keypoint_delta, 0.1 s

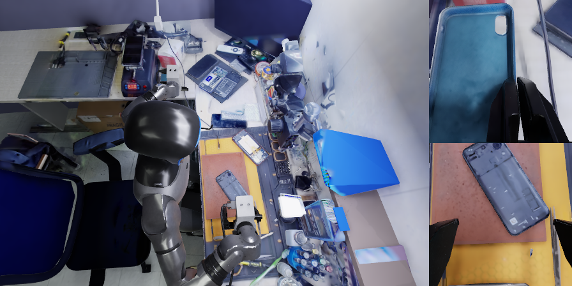R 80 699 66, -6 79 61, 100 3 6, 82. L -177 752 632, -4 65 76, 100 5 1, 3. Camera 800, 0 92 40, 100 0 0

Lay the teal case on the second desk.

R512503532480508467474505505 L498518512494507495503507495
